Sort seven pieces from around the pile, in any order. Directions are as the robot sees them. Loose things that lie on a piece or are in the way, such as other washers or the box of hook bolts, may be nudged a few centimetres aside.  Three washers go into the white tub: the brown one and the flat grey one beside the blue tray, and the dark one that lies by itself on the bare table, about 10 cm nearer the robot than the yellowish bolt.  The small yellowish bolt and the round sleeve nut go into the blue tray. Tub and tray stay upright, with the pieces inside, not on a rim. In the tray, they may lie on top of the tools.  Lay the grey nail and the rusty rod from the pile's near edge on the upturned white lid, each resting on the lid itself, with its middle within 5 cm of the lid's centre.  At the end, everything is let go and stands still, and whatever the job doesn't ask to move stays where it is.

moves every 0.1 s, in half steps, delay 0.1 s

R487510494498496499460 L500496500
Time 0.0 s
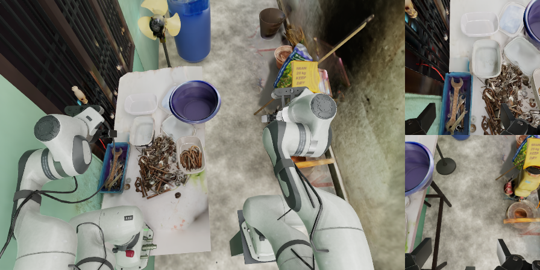C561 R571701379496588548600501507088e566655228 L393705364497589545600501504088e419655218

R473520486497490497460 L500492500
R443542471495480496460 L500480500
R426556461494474493470 L501472498
R410570452491468491479 L501462498
R404572451491466491488 L502458501
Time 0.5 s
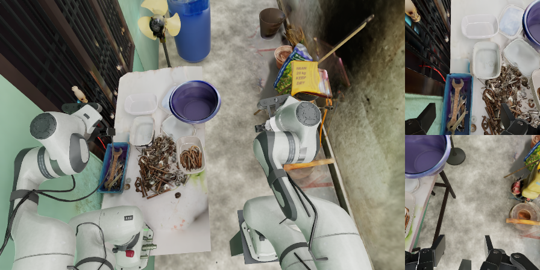C561 R559711372493590542597496524052e571658226 L393700364497589545600502504088e419655218

R402572450491464491500 L502450501
R403574448491464491500 L502446501
R402574450491466491500 L503440499
R401574452491466491500 L502440501
R401574452491466490500 L504436502
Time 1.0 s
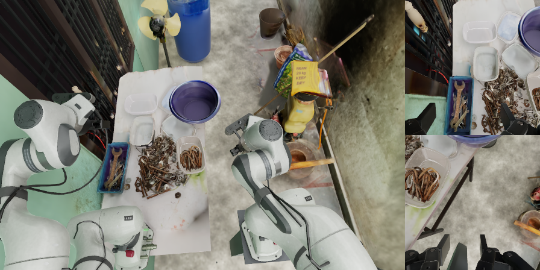C561 R533730359489595530583492555045e583660227 L393686364497589546600502503088e419653219

R403574453491466490500 L504434502
R406574454493466490500e400466504 L503434499
R408576455492466492500e428452534 L502434501
R402574455491466491500 L502436501
R395574451490464493500 L502436501
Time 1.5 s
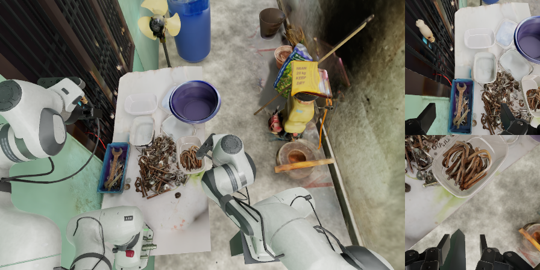C561 R508750345491598518559490580045e571648237 L393669364497589546600502504088e418649223

R398574453491466491500 L502440501
R403574453491466491500 L502444501
R401574452489466491500 L504450502
R403576457489466491500 L503454499
R410570460491468490500 L503462499
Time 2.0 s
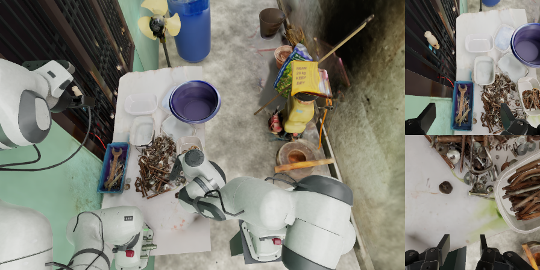C561 R482770331495600506528496596045e556631270 L393654364497589545600502503088e417645228

R416562463492472492500 L502468501
R441544476496482494500 L501480503
R458530486497488497500 L502488501
R485512495499494497500 L503496499
R495502496
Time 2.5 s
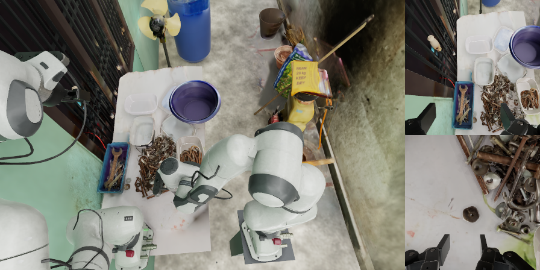C561 R466782324500600500508500600045e543631303 L393648364497589545600502503088e416643231

hold
hold
hold
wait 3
R491518505
R483536508
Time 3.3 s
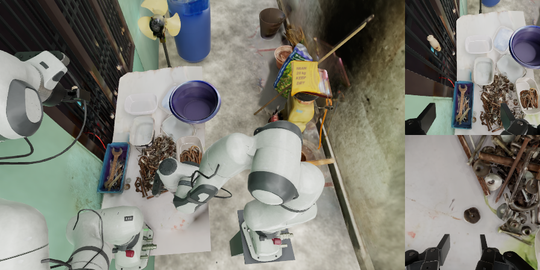C561 R465783324500600500508500600045e542632306 L393648364497589545600501503088e416643231

R475552513
R475550517
R480536511
R488528503
R495520502
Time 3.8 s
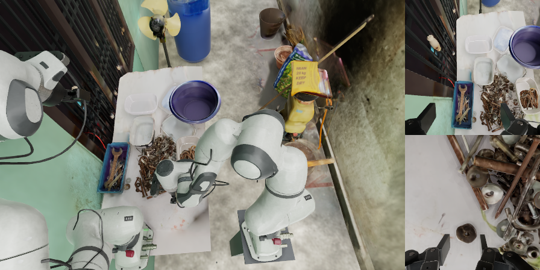C561 R461794326501600499508501600045e535639321 L393648364497589545600501503088e416643231

R497518501
R497514501
R497512501
R496510500
R496510500
